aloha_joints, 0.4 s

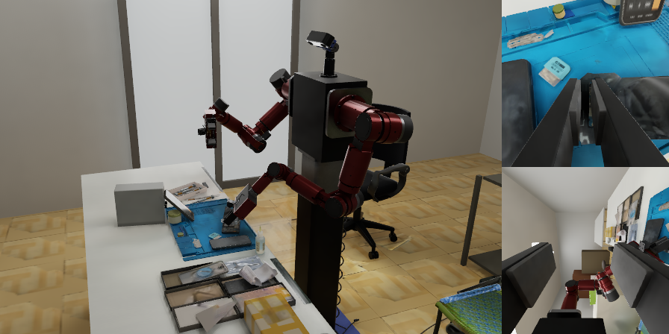R joints 140 -90 64 79 87 -55 -138, 473 -83 336, 21 98 0, 0 0 -100, 56. L joints -98 -99 153 -93 24 75 -43, 473 115 48, 61 -23 -76, -36 -93 -1, 9. Camera 953 1673 862, -33 -88 -34, -94 35 0
[-1.709, -1.725, 2.662, -1.626, 0.425, 1.305, -0.749, 0.12, 2.444, -1.563, 1.116, 1.382, 1.511, -0.965, -2.401, 0.71]

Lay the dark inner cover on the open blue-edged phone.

[-1.692, -1.714, 2.681, -1.649, 0.435, 1.320, -0.760, 0.08, 2.444, -1.563, 1.116, 1.382, 1.511, -0.965, -2.401, 0.72]
